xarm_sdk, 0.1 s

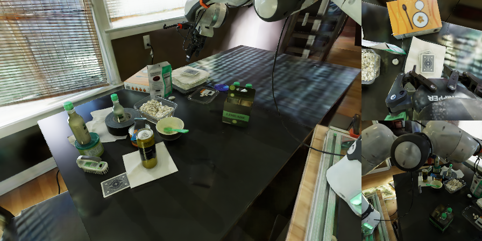R 768 -370 177, 35 3 -94, 6 -100 -1, 88. Camera 190 486 526, 50 -63 -60, -80 -60 -4
arm.set_servo_cartesian([768.4, -369.9, 177.4, -179.3, -20.3, 3.2])
arm.set_gripper_position(850)

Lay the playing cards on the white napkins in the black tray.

arm.set_servo_cartesian([755.5, -362.3, 192.4, -179.5, -19.0, 4.3])
arm.set_gripper_position(849)
